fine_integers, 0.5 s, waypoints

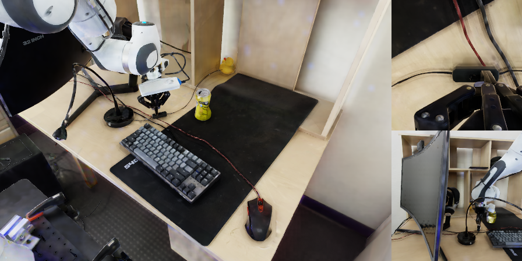R 649 135 31, 1 1 -100, -84 55 0, 0. Camera 86 -467 633, 61 44 -66, 58 -82 -1
64927,13534,3092,-14911,27537,14,0

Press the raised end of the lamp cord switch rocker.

64808,12837,5592,-15019,27595,118,2
